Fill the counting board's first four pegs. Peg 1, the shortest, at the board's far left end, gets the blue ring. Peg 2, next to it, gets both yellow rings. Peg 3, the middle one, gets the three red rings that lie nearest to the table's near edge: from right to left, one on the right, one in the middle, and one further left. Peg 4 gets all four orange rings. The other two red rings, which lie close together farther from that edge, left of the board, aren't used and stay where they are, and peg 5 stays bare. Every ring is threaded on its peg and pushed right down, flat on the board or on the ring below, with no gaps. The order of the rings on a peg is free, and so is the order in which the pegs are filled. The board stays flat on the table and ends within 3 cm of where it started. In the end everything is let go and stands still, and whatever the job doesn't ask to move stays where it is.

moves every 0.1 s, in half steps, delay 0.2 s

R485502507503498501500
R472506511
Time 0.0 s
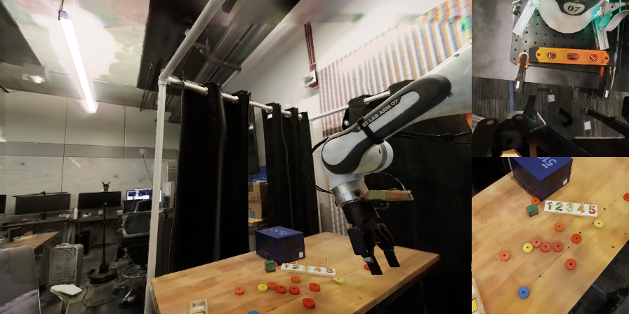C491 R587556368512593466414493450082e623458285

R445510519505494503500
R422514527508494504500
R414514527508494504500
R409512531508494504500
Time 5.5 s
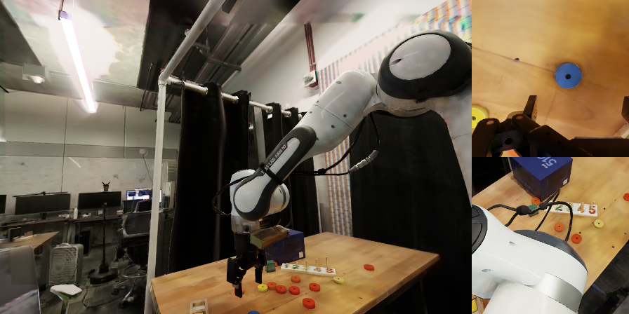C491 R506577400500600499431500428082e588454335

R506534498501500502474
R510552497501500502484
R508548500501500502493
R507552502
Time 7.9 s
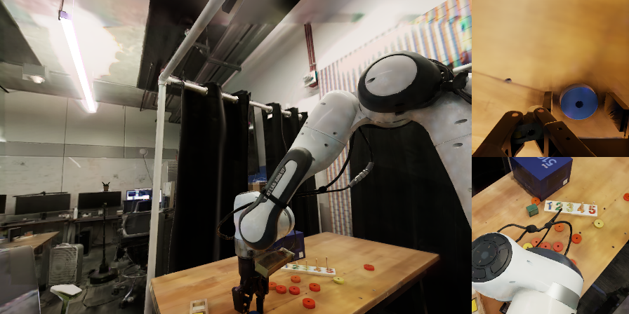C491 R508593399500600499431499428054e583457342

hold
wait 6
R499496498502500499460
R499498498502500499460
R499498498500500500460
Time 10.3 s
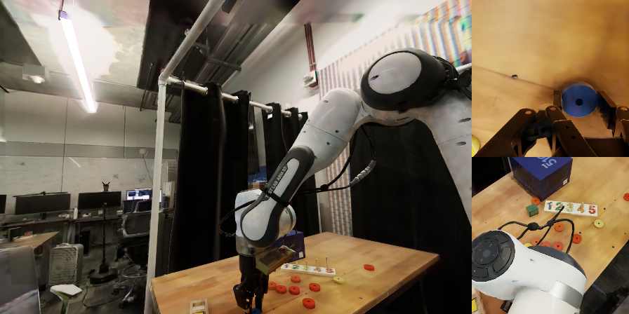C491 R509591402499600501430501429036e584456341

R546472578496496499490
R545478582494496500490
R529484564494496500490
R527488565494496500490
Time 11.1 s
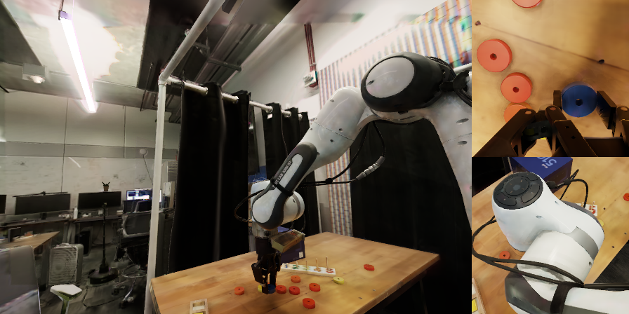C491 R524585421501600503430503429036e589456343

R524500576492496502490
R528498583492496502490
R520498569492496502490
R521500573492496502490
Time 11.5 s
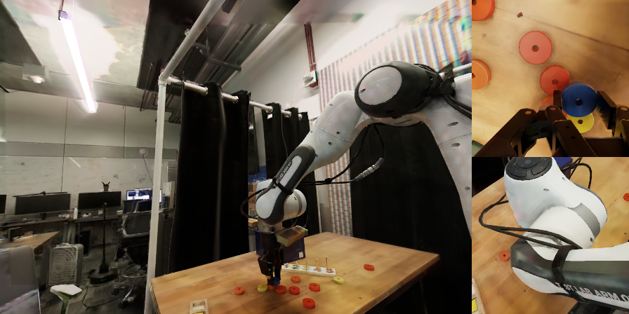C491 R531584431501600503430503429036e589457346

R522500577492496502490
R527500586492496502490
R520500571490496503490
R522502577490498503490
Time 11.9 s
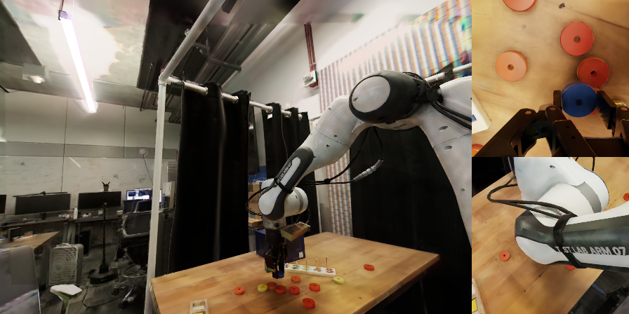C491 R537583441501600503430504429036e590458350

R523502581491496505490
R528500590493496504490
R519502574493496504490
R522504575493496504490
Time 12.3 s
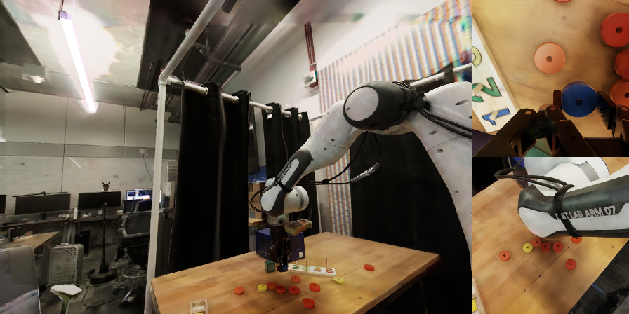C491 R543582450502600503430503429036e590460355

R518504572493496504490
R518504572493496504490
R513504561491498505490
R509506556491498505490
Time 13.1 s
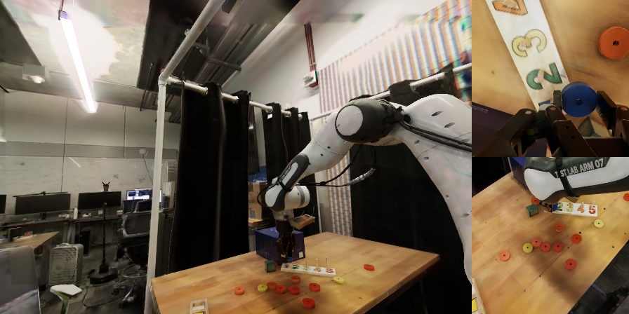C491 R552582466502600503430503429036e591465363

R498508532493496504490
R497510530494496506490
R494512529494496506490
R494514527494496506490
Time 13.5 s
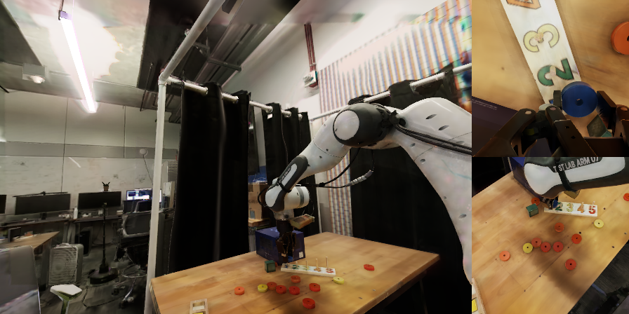C491 R554582470502600503430504429036e590467366

R493514523493496504490
R491512519493496504490
R490508516493496504490
R490506514494496506490
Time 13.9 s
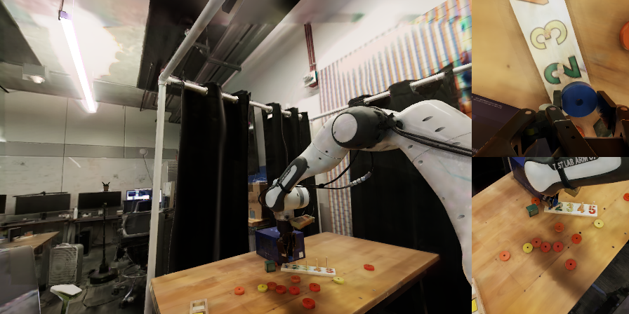C491 R554583472502600503430503429036e590468367

R492506513494498506490
R492506513494498506490
R492506513495498504490
R493504511
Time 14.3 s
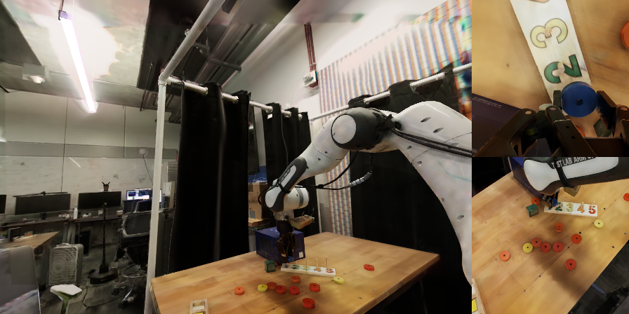C491 R554583472502600501430502429036e590469368

R492502507
R494500502
R497498499
R499498496
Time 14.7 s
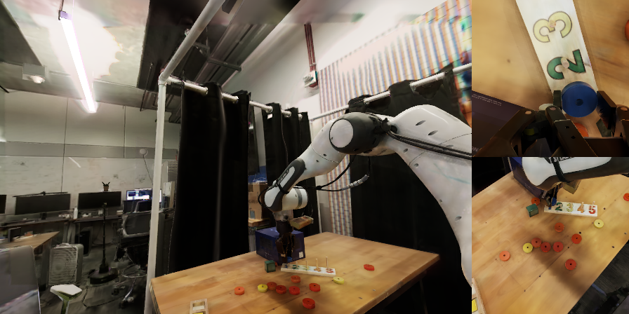C491 R553584474500600500431500428036e590471370

R501498496
R503498495
R503498497
R503498497
R503498497
R501498496
R501498496
R501504497
R500510500
R500514500
R498518501
R499516503
R499514503
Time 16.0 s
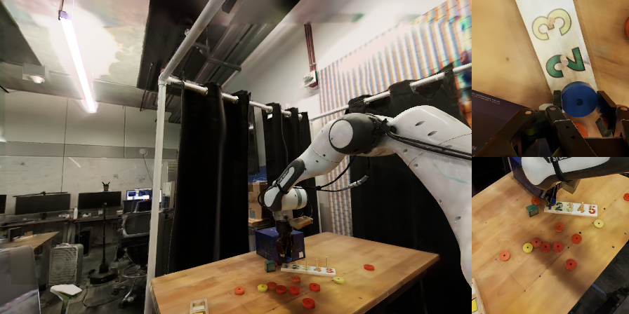C491 R553585474500600499431500428036e590471370

R499512504
R497510505
R497510505
R497510505
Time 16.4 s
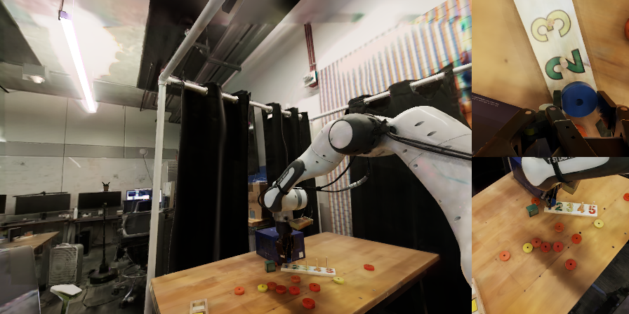C491 R553585473500600499431499428036e590471371

R497508505
R497504505
R499500504
R499498503
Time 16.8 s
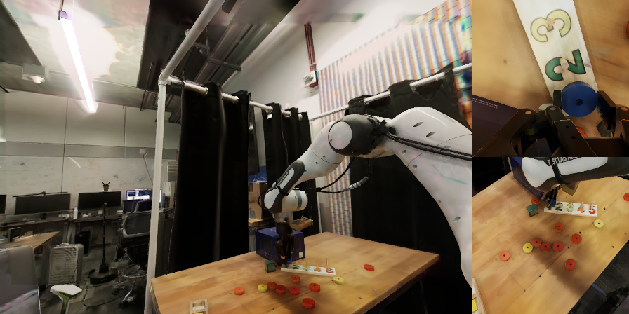C491 R553587474500600499431499428036e590472371

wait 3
R500502500
R500504500
R500508500
R500512500
R500518500
R501522497
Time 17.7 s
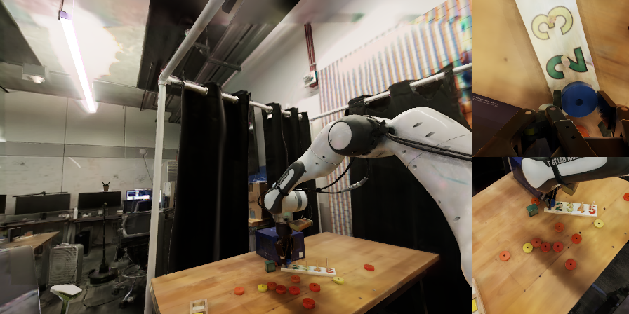C491 R553587474500600500431500428036e590472371

R501522497
R501516497
R501510497
R501504497
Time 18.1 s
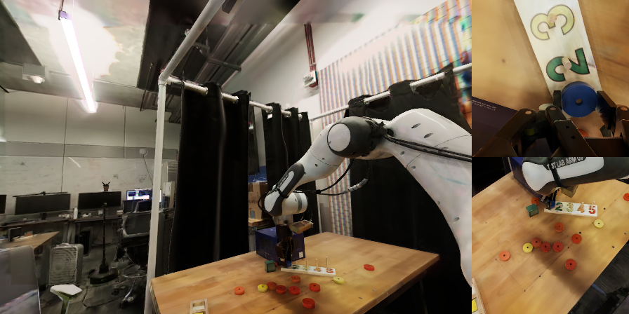C491 R553589474500600500431500428036e589473372

hold
hold
R501502497500500500518
R501502497500500500518
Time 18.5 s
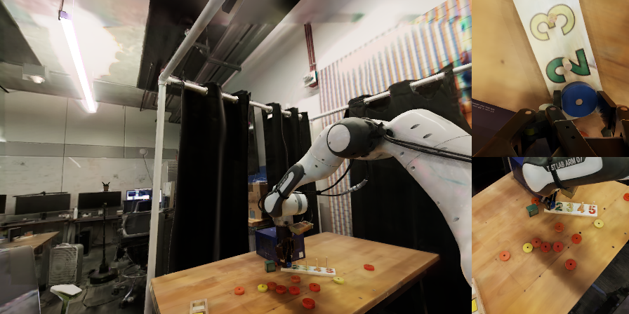C491 R553590474500600500431500428036e589473372

R501500497500500500518
R501500497500500500511
hold
hold
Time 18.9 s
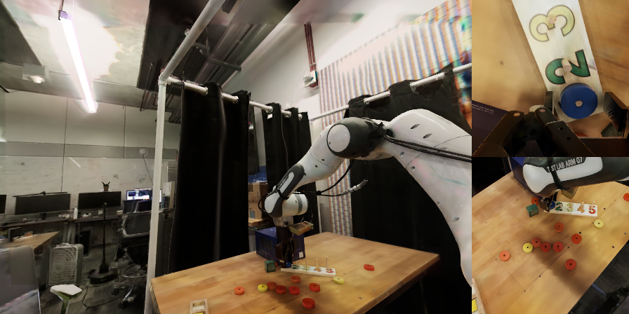C491 R553590474500600500431500428053e589473372

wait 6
R499482498
R499468496
R483452478500490500500
R468444458498478501500
R454452433497464499500
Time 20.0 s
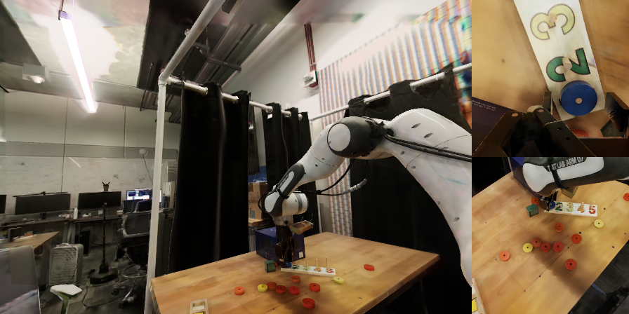C491 R552589474500600501431500428054e589472371

R447464418497454497500
R447480412497448497500
R451492411497444497500
R452498414497444497500
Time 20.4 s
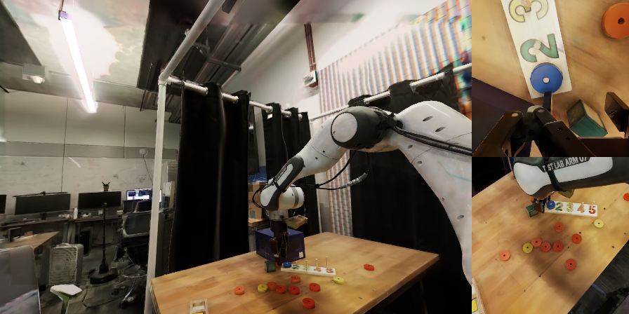C491 R544582468498600501442500418054e589468366

R453498418499442496500
R450498421501442497500
R449496424502442499500
R452496427502446499500
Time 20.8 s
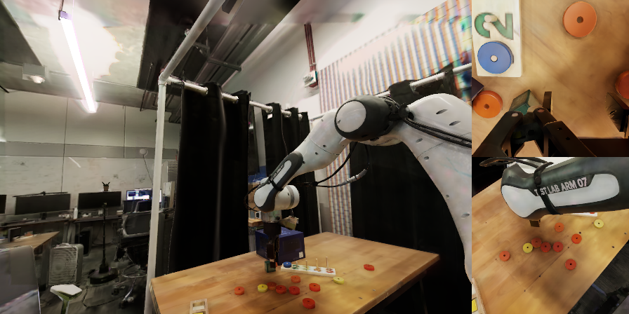C491 R535582455499600499466499406054e588465361

R459496437502452499500
R469496449502458499500
R477498459502464499500
R482500468502470499500
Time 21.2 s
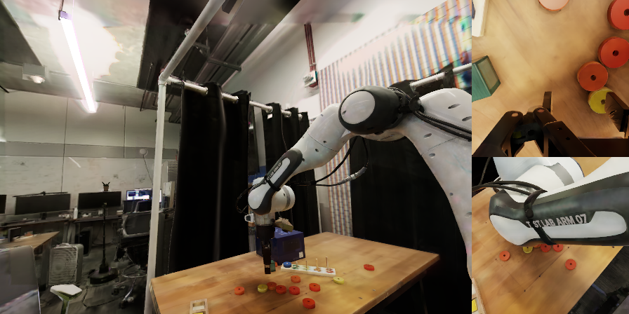C491 R526582444499600499490499401054e587462357

R486500475502474499500
R490500480502478499500
R491500484502480499500
R492498488502484499500
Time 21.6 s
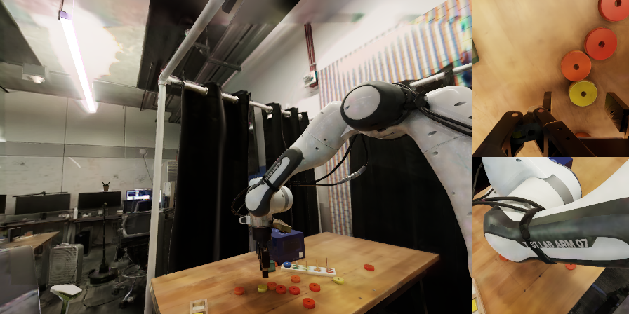C491 R522582439500600499503499400054e587461355

R493500490502488499500
R493504490502490499500
R495504491502492499500
R498504494502492499500
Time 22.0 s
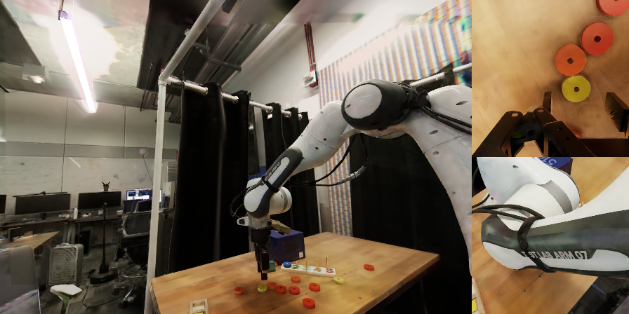C491 R520583437500600499508499400054e587461355

R499500498500494500500
hold
R501496502
R501496502
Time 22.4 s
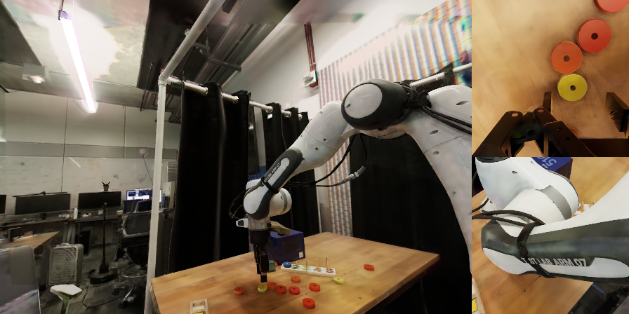C491 R520584435500600499509499400054e586461355

R501496502
R501496502
hold
hold
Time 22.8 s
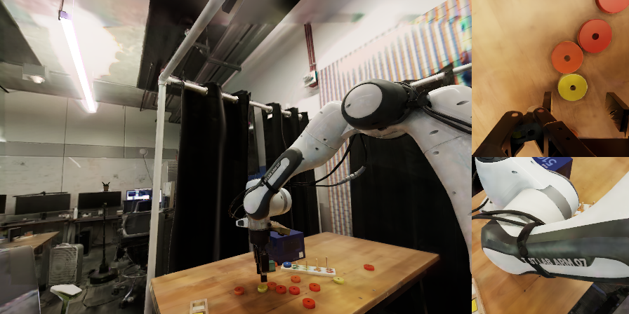C491 R520583435500600499511499401054e586461355

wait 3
R501512502
R500522500
R500534500
R500540500
R497544503
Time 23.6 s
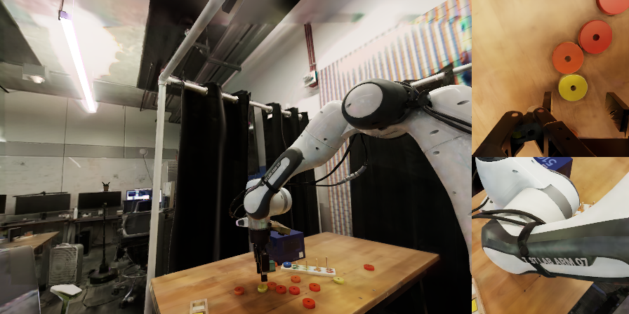C491 R520583435500600499511499401054e586461355

R497540505
R495536506
R496534508
R496532508
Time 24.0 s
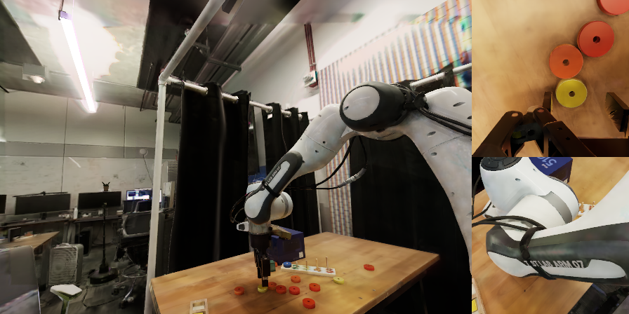C491 R520587435500600499512499401054e586462356

R498528507
R498526507
R498526507
R498522507
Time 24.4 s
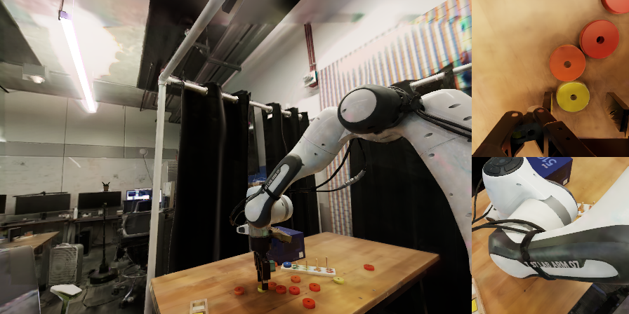C491 R520590435500600499512499401054e585463357

R498520507
R498516507
R498516507
R500514506
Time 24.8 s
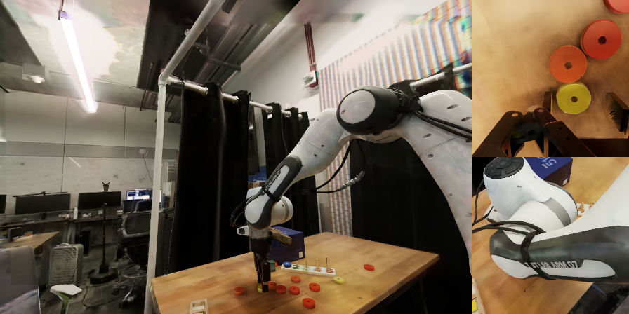C491 R520591435500600499512499401054e585463358

R499510504
R499504503
hold
R496496501
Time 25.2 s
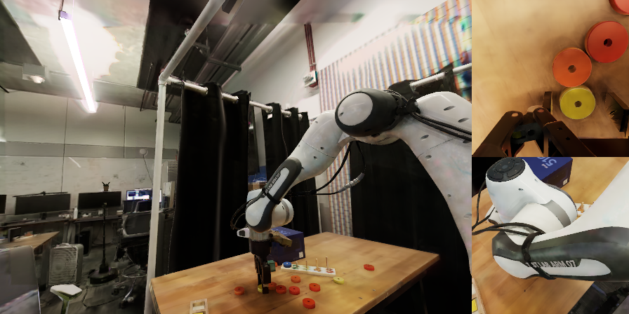C491 R520593435500600499512499401054e585464359

R496496501
R496496501
R496496501
hold
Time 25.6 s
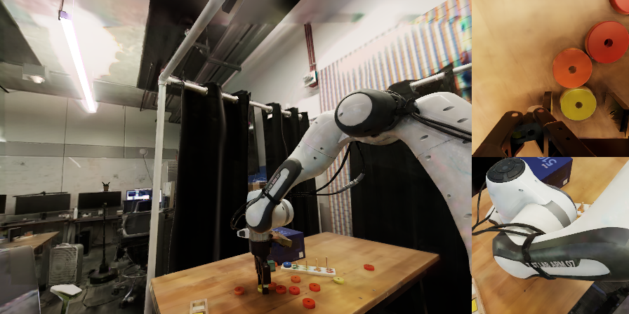C491 R520593435500600499511499401054e585464359

hold
hold
hold
hold
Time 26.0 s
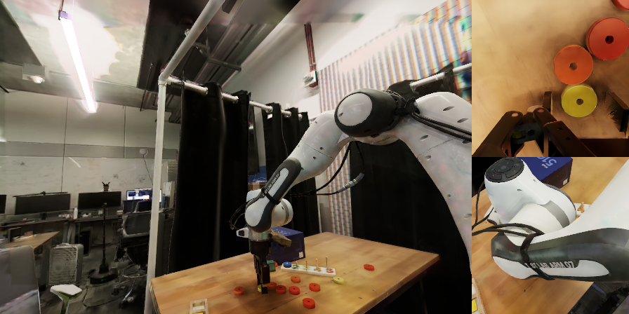C491 R519593436500600500511500401054e584464359

hold
R501500497500500500460
R501500497500500500460
R501500497500500500460
R501500497500500500460
R501500497500500500465
